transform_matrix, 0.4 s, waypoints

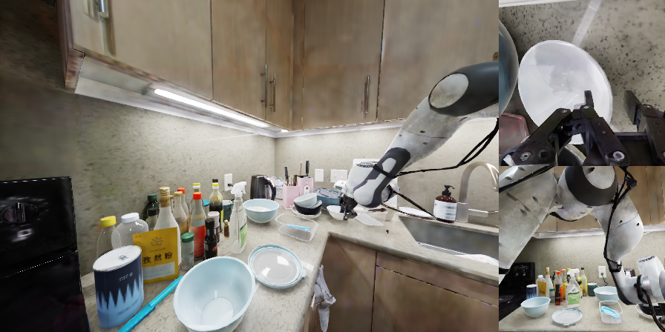R 619 -357 46, 37 -26 -89, -73 51 -45, 40. Camera 176 480 391, 89 -46 -7, -46 -89 0
matrix: -0.571 -0.731 0.374 0.619 -0.821 0.510 -0.257 -0.357 -0.003 -0.454 -0.891 0.046; gripper: 0.040

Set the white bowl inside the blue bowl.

matrix: -0.570 -0.731 0.375 0.619 -0.821 0.509 -0.257 -0.358 -0.003 -0.454 -0.891 0.046; gripper: 0.036
